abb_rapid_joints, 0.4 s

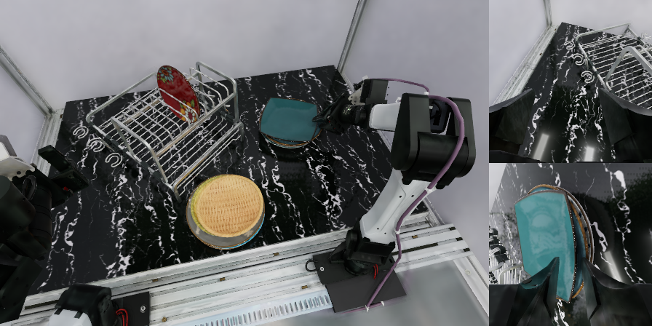R joints -21 102 54 4 -29 32, 427 -361 77, 77 22 -60, -33 -67 -67, 27. L joints -19 26 41 -25 -34 -12, 230 324 281, 95 26 -15, 28 -95 10, 87. Camera -120 2 716, 56 -11 -82, -20 -98 0
T_ROB_R: MoveAbsJ [-21.1,101.5,54.5,3.7,-29.4,32.2], vmax, fine, tool0;
T_ROB_R: g_MoveTo 27.1;
T_ROB_L: MoveAbsJ [-19.5,26.2,41.0,-25.3,-34.3,-11.6], vmax, fine, tool0;
T_ROB_L: g_MoveTo 86.8;

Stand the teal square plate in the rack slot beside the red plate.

T_ROB_R: MoveAbsJ [-20.3,102.2,53.8,6.3,-28.4,32.7], vmax, fine, tool0;
T_ROB_R: g_MoveTo 26.8;
